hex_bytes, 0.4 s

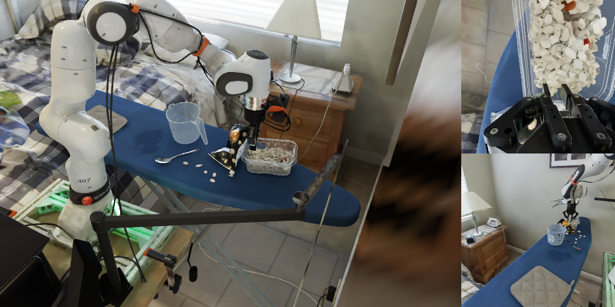R 84 849 1151, 0 100 1, -25 1 -97, 24. Camera 914, 0 61 79, 100 0 0

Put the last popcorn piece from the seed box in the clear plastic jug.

8037FE890800800800BC4
